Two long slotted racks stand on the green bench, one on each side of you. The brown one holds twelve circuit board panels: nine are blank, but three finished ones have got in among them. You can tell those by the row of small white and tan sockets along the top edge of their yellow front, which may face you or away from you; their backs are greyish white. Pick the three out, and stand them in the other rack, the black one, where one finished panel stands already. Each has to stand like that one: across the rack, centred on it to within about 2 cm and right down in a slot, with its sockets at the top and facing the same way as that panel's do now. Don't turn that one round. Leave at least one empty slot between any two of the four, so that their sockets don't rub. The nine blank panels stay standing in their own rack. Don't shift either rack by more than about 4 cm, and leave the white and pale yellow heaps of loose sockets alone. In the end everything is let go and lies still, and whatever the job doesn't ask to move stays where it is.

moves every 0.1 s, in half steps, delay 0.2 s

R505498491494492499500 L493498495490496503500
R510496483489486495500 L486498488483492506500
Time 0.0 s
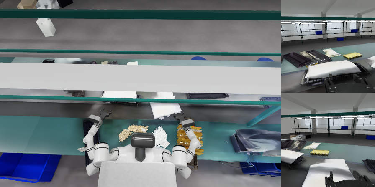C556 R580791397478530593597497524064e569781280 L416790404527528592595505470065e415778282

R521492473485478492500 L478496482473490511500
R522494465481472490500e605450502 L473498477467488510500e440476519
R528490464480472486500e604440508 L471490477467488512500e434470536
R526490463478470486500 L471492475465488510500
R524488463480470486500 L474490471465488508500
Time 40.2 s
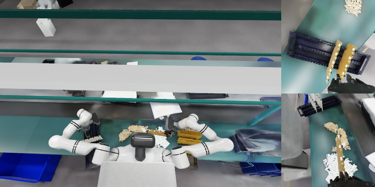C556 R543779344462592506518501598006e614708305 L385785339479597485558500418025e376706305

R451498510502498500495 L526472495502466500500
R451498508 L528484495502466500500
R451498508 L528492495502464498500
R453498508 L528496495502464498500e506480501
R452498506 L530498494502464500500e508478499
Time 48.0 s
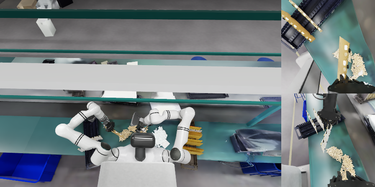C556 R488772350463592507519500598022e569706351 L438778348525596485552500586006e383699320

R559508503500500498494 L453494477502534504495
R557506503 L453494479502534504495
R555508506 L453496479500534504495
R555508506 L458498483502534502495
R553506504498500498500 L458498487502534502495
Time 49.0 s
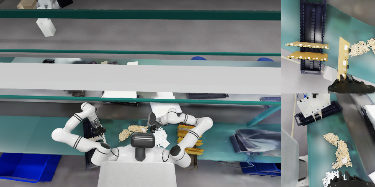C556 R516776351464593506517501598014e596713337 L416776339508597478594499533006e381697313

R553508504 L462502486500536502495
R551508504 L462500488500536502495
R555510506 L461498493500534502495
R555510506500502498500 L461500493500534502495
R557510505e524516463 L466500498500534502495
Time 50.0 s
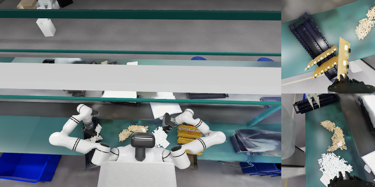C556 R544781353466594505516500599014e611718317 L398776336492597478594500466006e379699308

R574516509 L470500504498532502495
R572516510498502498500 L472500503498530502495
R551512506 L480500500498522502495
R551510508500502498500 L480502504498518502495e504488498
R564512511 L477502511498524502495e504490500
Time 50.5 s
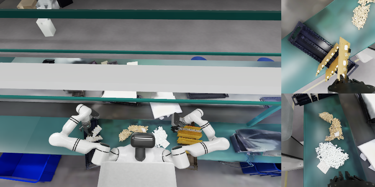C556 R562785355468595504516501599014e614720308 L391776338485597481579500439006e379700308

R568514510500502496500 L474500515500522502495
R565514508 L472504519498522502495
R567516508500500496500 L471508524498522502495
R571518508 L471508526498522502495
R543510505 L482504516498512502495
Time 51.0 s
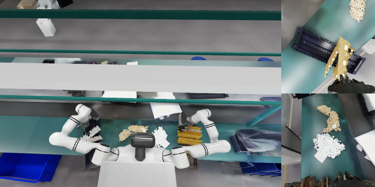C556 R577788357471595505515500599014e615721304 L385777341480596483564500423006e379700308

R543512505498502498500 L480506520498514502495
R557514509 L471510530498522502495
R570516512500500498500 L466512536500522502495
R541510507 L479508525500514500495
R541510507500500498500 L479508523500514502495
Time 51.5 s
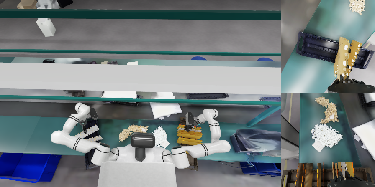C556 R593791359473596504515500599014e615721304 L378779348475596486549500413006e379703311

R556514512 L472510532498520502495
R568516512500500496500 L466512536498522502495
R541510507 L481508524500512502495
R535516508 L486506516500508502495
R541524509 L486504516500510500495
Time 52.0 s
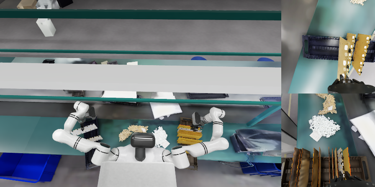C556 R607794361475597503514500599014e614722308 L371781355472595489534500406006e379706314

R541526509498502498500 L486504516500508500495
R531520510 L489504513500508502495
R519512510 L493504509
R509516505 L496502502
R502520504
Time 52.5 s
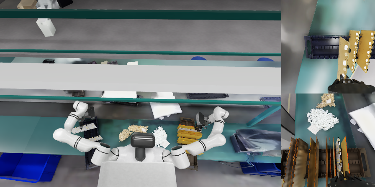C556 R617799362476597502514501599014e612723314 L368782359470595492527500404006e379707315

R502520502
R502518502
R502518502
R500516502
R500516502
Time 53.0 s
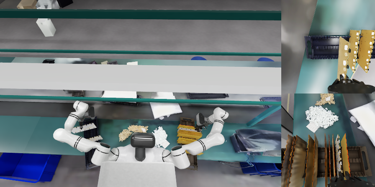C556 R618803362476597503514501599014e611725315 L368783359470595492527500404006e379707315

R500512502
R500508500
hold
hold
hold
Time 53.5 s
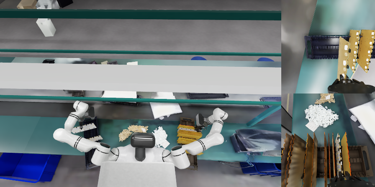C556 R618806362476597503514501599014e611726315 L368783359470595492527500404006e379708315

R502506500 L498526498
R504508498 L494552497502498498495
R502510498 L499568494
R500510498 L501564494
R500508498 L504554498
R500506500 L504544500
R500504500 L504528500
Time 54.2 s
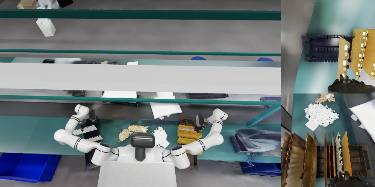C556 R619807362476597503514501599014e611727315 L366795358470595492528501404006e377713314

R500504500 L504522500
R500504500 L502522500
R500504500 L504522500
R500504500 L504518500
L504518500
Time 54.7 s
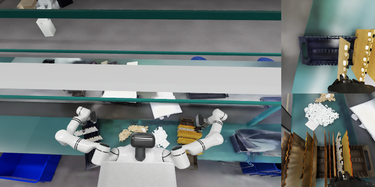C556 R619808362476597503514501599014e611728315 L366802358471595492528501404006e377717314

R500504500 L502518500
L502514500
R502506500 L504508500
R502506500 L504504500
R500504502 L502502500
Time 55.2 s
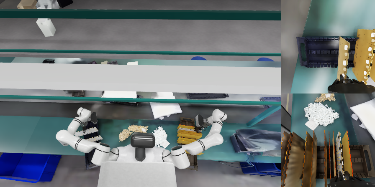C556 R619809362476597503514501599014e611728315 L367805358471595492528501404006e377719314

hold
L504502500
L504502502
hold
hold
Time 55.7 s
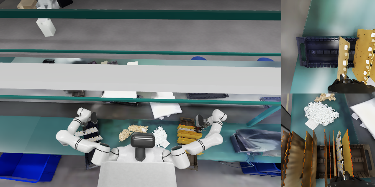C556 R619810362476597503514501599014e611729316 L367805358471595492528501404006e377719314

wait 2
R500506500 L500504500
R500512500 L500510500
R500516498 L500510500
R500516498 L502508500
R500510496500500500487 L504506502
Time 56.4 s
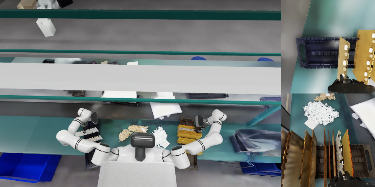C556 R619811362476597503514501599014e611729316 L367806358471595492527501404006e377720315

R500504498500500500487 L508506503
R500502498500500500495 L511504507
R500502498500500500495 L515504508
R500502498500500500495 L519504510
L522506514
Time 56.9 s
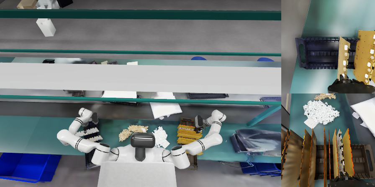C556 R619813362476597503514500599006e611730316 L367807358470595492528500404006e377721316

R502488498 L528506513502500496495
R502474498 L532508512503498494495
R500460498 L523504505
R500454498 L518502500500504500495
R500440500 L520502502
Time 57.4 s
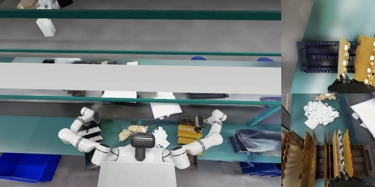C556 R619810362476597503514500599006e611728315 L372808360471595492529501404006e378722318

R500428500 L516502500500504498495
R500432504 L512500499
R502436502 L506502499
R500440502 L502504500
R500448504 L502504500
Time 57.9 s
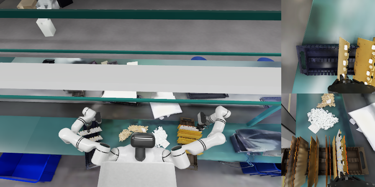C556 R619795362476597502514501599006e612721315 L374808360471595493527501404006e379722318

R500458502 L500504500500498500495
R500466502
R500474500 L500504500
R500478500 L498504500
R502480498
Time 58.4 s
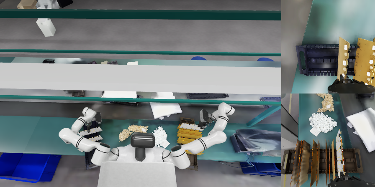C556 R619785362476597503514500599006e611715317 L374809360471595493527501404006e379723318

R502482500 L498502500
R500482500 L498504500
R500482500 L498504500
R500486498
R502492498
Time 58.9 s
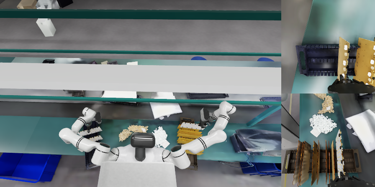C556 R618781362476597503514500599006e610713318 L374809361471595493527501404006e379723318

R500496500
hold
hold
hold
hold
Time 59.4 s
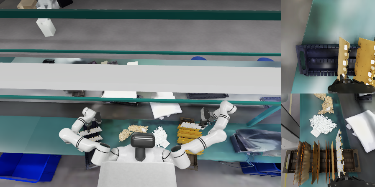C556 R619779362476597503514500599006e610712317 L374810361471595493527501404006e379723318

R471498497 L498506500
R441498495 L496512498
R431500492500500500495 L496514498498500502495
R433502492 L498510500
R431502494 L500508502
R455502495 L498504500
R455500495 L500502500500500500517
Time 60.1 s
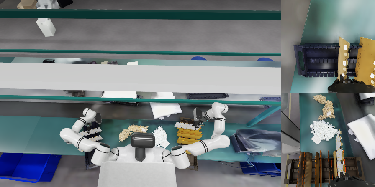C556 R603779361476597503516501599006e613714310 L373812360470595492527500404006e379725319

R441500497 L500502500500500500517
R427498497 L500502498500500500514
R455500497
R454500499
R437500499
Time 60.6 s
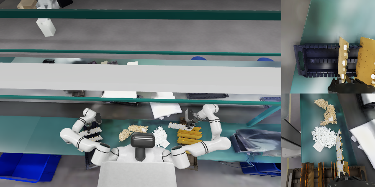C556 R589779360477597503515501599006e614714308 L373813360470595492527500404022e379725319

R431500498
R433500498502500502495 L502476500
R429500496 L502450498500498500500
R445500498 L498454500
R454500499 L505452489502492500500
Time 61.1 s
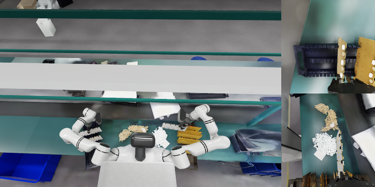C556 R574779359477597503517501598006e613715310 L373810360471595491527500404022e379723319

R454500499 L515442476500484500500
R447498498 L515432470500482500500
R466500500 L508458483500490500500
R466500500 L511464477500486500500
R458500499 L524456461500478498500
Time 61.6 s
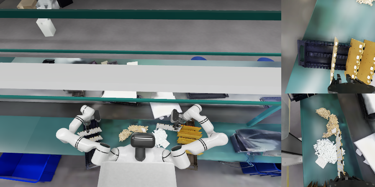C556 R563779358476597504517501599006e611715315 L376797356472595489537500407022e378715317

R452498500 L523450459500478498500
R451500498 L521450457500476500506
R451500498 L525448457502474500506
R456498499 L521454459500476500500
R450498500502500500495 L524458461500472498500
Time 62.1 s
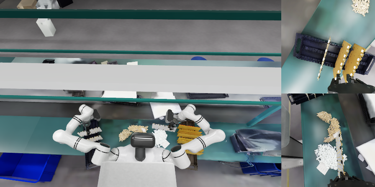C556 R553779357476597503517501599006e609715321 L383786347476596485555500417025e378708313

R441500499 L530458462502466498500
R437498497 L529470470502464500500
R439498497 L530482480500464500500
R439498497 L531492490500466498500
R439500497 L530496494502466498500e506480499
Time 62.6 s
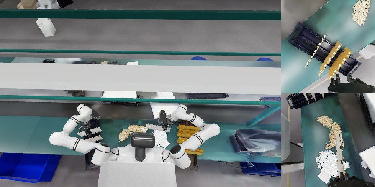C556 R540779357477597504519500598006e603714329 L390777338483596479578501437027e379701309

R439500497 L530498494502464498500e508478497
R441498495500498502495 L528496497504462500500
R441498495 L530498496504464500500
R439500495e452508538 L530500494502466500500
R439500497e448508538 L530500496500464498500
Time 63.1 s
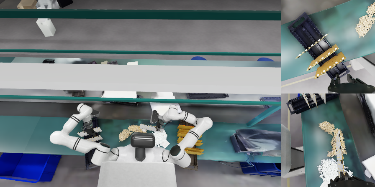C556 R526779356477597504519500598006e594714339 L398776336492597477594500467027e380697309

R439500495 L532498500502464498500
R439498495 L533498504502464500500
R437498493500500502495 L533498504500466500500
R435500494 L537500508498466500500
R435500494 L539500509498464498500
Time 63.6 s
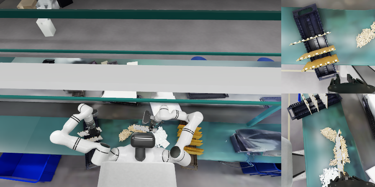C556 R511779355477597504519500598006e581714348 L406776336500597476600500501027e380696310

R431498492 L540498513500466498500
R429500492 L538500514498464498500
R424500491 L540500513498466498500
R422500491 L540500513498466496500
R451500492 L525498509500480498500
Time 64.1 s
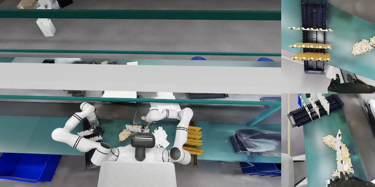C556 R495779354476597504520500598006e566712353 L415776338508597476594501535027e381697313

R453500491 L523498509500482498500
R439500493500502500495 L529500511498474498500
R445500492 L525500509498478498500
R443502493e441506497 L525498509500480496500
R433502494e431506494 L532496512498476496500
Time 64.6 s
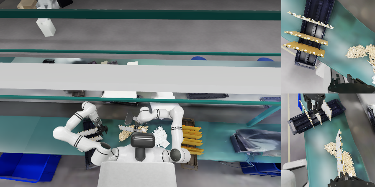C556 R481779353476597505520500598006e551711354 L422776341515596477583501556027e382697316

R434500488 L527496511498478496500
R440500489 L536494516497474494500
R439500491 L543492519495466495500
R461502493 L551490522495466493500
R487502493 L551490524495466491500
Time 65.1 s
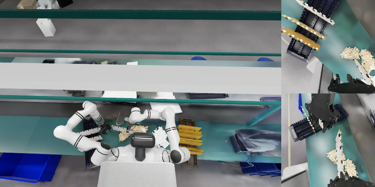C556 R466779352476597505521500598006e538711352 L430775344523595479567500575027e382698317

L551490524495466491500
L545490521497468490500
L530492513497482492500
L521494510498484496500e498506502
L523494511500482496500
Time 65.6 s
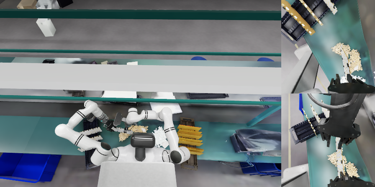C556 R463779351476597505520500598006e534711351 L442773349535592484542500591027e383698320

L523496511499486494500
L519496508500488496500
L515496506500490496500
L513496505500492498500
L511496509500490498500
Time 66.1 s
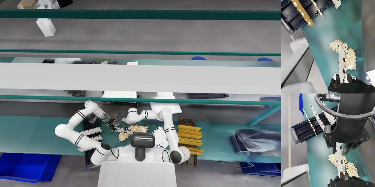C556 R463779351476597505520500598006e534711351 L447772352540591488529500596027e383699320

L513496507500490498500
L513496505500490498500
L506498503
hold
hold
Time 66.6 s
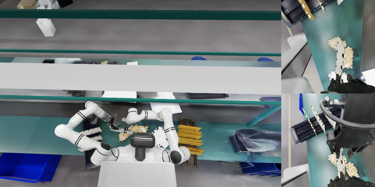C556 R463779351476597505520500598006e534711351 L450771353543590491521500598027e383698319

hold
L508516497
L517532494
L521538489
L519536494
L512522497500502498473
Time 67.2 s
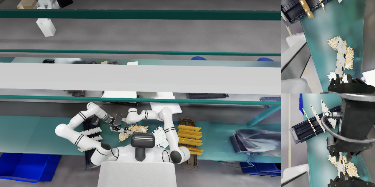C556 R463779351476597505520500598006e534711351 L452775352543590491520500598027e383699320

L506506497500502498473
L500500498500500500485
L500500498500500500495
L502500498500500500495
L500500498500500500495
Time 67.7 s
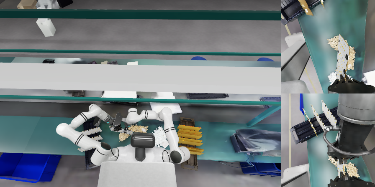C556 R462779351476597504520501598006e534711351 L454779352543590491520500598006e383702321

hold
hold
R500500502500502500517
R500500502500502500517
R500500502500500500513
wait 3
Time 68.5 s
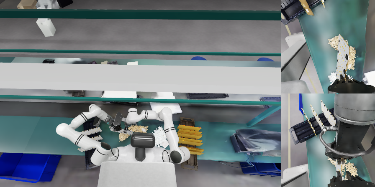C556 R462779351476597505520500598022e534710351 L454779351543590491521500598006e383701321

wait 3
R518478496 L484500504
R533456492 L468500506
R550454494 L458500503498496500495
R562466497 L458502501498494500495
R566472500500498500500 L458502501498494500495
R566482500 L455502497498492500495
